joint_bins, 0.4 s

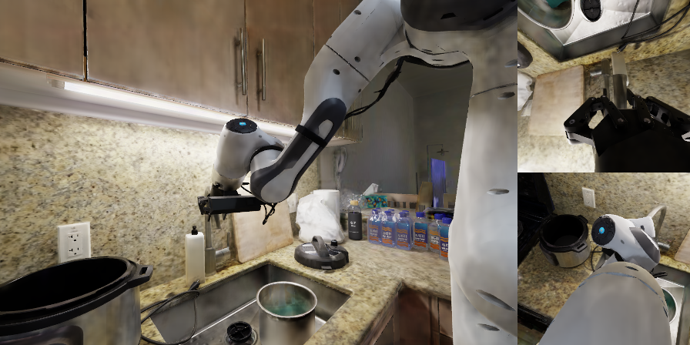R joints 2 -8 -2 -136 -60 164 75, 615 17 410, 66 -24 -71, 35 94 1, 43. Camera 35 401 541, 70 -71 1, -71 -70 -3

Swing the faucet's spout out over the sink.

128 125 105 119 142 149 90 128
